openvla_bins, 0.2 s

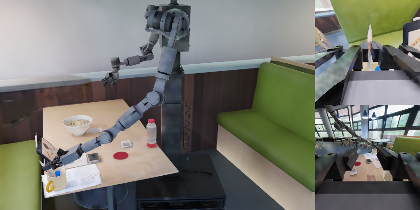R -352 -143 2118, -5 43 -90, -100 -2 4, 44. L -552 309 1487, -88 44 19, 4 -34 94, 6. Base. Camera 934, 0 -94 -34

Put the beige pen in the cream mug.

128 128 128 128 128 128 156 129 142 133 128 128 128 0 128 128 128
